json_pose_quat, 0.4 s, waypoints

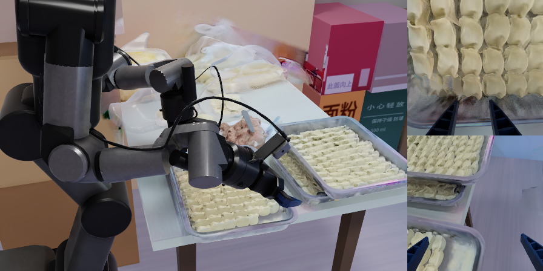R 427 -319 153, 77 21 -60, 23 -97 -5, 101. L 244 -27 72, 7 -7 -99, 0 -100 7, 33. Camera 27 -1058 769, 23 84 -50, 96 -26 0
{"right": {"position": [0.427, -0.319, 0.153], "rotation": [0.074, -0.889, -0.093, -0.442], "gripper": 0.101}, "left": {"position": [0.244, -0.027, 0.072], "rotation": [0.036, 0.999, -0.001, 0.037], "gripper": 0.033}}

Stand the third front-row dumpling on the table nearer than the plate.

{"left": {"position": [0.246, -0.025, 0.031], "rotation": [-0.002, 1.000, -0.001, -0.003], "gripper": 0.034}}
